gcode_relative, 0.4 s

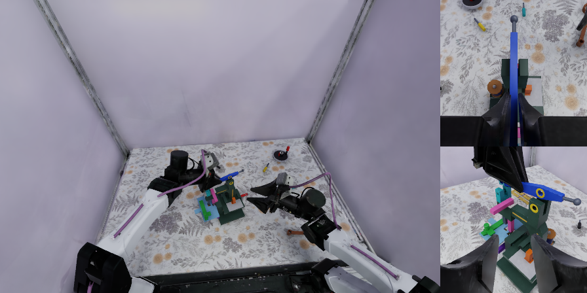R 252 -82 261, 48 87 8, 88 -48 1, 39. L 332 31 252, 27 -90 -33, -96 -27 -2, 8. Camera -95 53 879, 70 -5 -72, -9 -100 -2

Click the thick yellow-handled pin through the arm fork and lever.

T1 G91 G1 X0.0 Y0.0 Z0.0 A0.0 B0.0 C0.0 S39.2
T2 G91 G1 X0.0 Y0.0 Z-1.9 A0.0 B0.3 C-0.1 S0.0
